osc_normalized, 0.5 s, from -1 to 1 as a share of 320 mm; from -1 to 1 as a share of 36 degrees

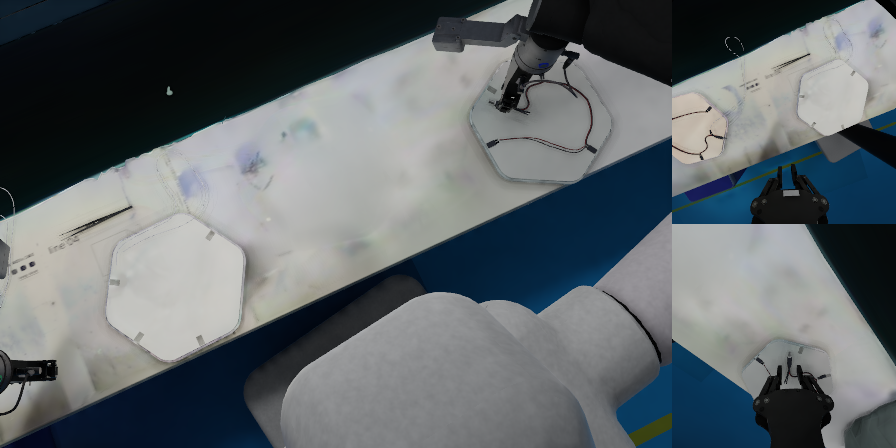R 318 -435 64, 0 1 -100, 60 -80 -1, 26. L 335 368 153, 0 0 -100, -50 -86 0, 17. Camera 110 37 1093, 18 -12 -98, -56 -83 0

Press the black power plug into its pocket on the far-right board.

[0.007, -0.005, -0.077, -0.007, -0.009, -0.004, 0.25, 0.000, 0.000, 0.000, 0.000, 0.000, 0.000, 0.51]
